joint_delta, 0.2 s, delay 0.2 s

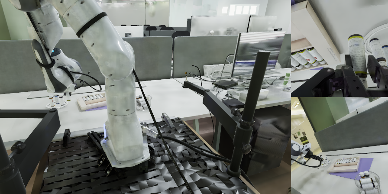R joints 75 35 -44 -142 0 196 51, 528 236 117, 56 -3 -83, 14 99 6, 23. Camera -618 106 525, 88 -29 -38, -31 -95 0

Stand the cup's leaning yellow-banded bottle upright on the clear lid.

R574626479580570525522478
